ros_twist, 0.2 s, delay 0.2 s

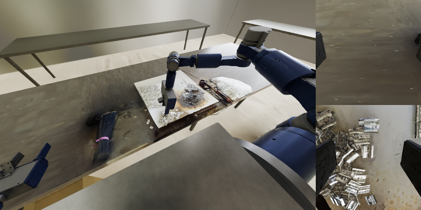R 466 -249 68, 2 5 -100, 97 -26 1, 62. L 450 398 135, 93 0 -36, -1 -100 -1, 86. Base. Head -25 50. Camera 114 -28 594, 58 -28 -76, -42 -91 0

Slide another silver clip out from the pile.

right_twist: {linear: {x: -0.006, y: 0.026, z: -0.013}, angular: {x: 0.42, y: -0.11, z: 0.03}}
right_gripper: {position: 0.000}
left_twist: {linear: {x: 0.000, y: 0.000, z: 0.000}, angular: {x: 0.00, y: 0.00, z: 0.00}}
left_gripper: {position: 0.086}
cmd_vel: {linear: {x: 0.000, y: 0.000}, angular: {z: 0.00}}
head: {pan: 0.00, tilt: 0.00}
